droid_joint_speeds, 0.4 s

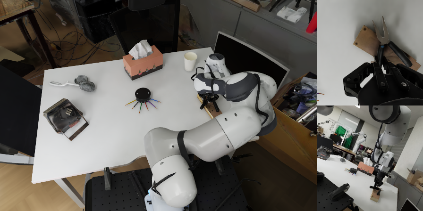R joints -74 65 51 -101 -66 130 -131, 554 -286 46, -1 0 -100, -63 -77 0, 19. Camera -303 51 1146, 61 -4 -79, -7 -100 0

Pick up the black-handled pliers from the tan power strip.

[-0.06, -0.11, 0.08, -0.06, 0.09, -0.06, -0.03, 1.00]
